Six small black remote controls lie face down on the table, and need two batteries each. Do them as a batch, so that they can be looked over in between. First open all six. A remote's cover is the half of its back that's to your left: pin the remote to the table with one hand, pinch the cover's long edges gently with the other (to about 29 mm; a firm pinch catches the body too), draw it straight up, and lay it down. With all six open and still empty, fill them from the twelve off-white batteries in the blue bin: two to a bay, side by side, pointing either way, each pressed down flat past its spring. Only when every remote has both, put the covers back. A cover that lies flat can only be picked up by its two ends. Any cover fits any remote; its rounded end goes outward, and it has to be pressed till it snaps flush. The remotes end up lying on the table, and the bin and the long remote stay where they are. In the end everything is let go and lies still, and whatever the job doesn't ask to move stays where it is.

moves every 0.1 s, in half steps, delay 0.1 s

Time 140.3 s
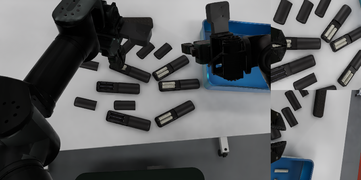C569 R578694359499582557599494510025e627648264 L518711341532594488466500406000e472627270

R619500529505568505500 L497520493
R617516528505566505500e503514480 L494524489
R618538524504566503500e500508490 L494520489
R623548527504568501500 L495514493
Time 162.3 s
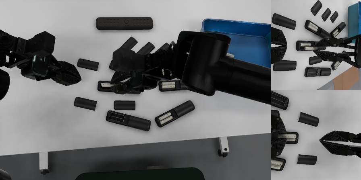C569 R511708324449586506499492600010e614624285 L487706326573569498497499400000e452633250

R498498500500500500504
hold
R498498500502500500490
hold
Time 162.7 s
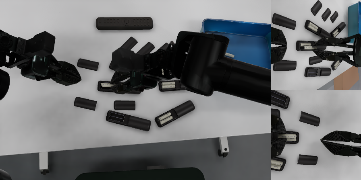C569 R511709324449586506498492600010e613625285 L487706326573569498497499400000e452633250

R498500502500500500504
hold
hold
R498498500500498500490
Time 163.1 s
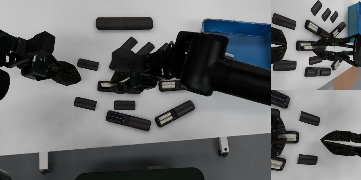C569 R511709325450586506499492600010e613625285 L487706326573569498497499400000e452633250

hold
R500498500500500500504
hold
hold
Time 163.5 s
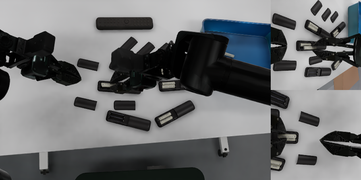C569 R511708324449586506498492600010e613625285 L487706326573569498497499400000e452633250

R500500500500500500490
hold
R500510500500502500504
R498520498
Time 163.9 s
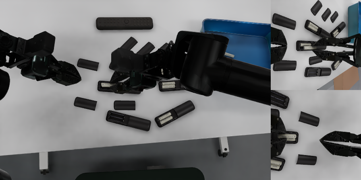C569 R511708325449586506498492600010e613625285 L487706326573569498497499400000e452633250

R499522496
R499516496500500500490
R494510499
R488506498500500500504
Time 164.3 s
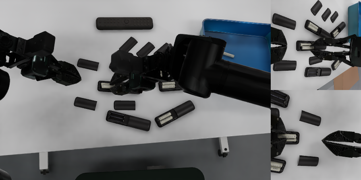C569 R511712324449586506499492600010e612626284 L487706326573569498497499400000e452633250

R488504498
R492504499
R492502499502500500514
R492502499500500500511
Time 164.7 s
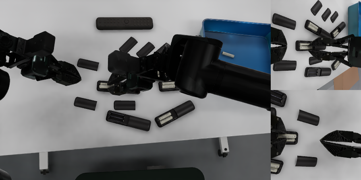C569 R509712325449586507499492600011e610627284 L487706326573569498497499400000e452633250

R494502497500500500509
hold
hold
hold
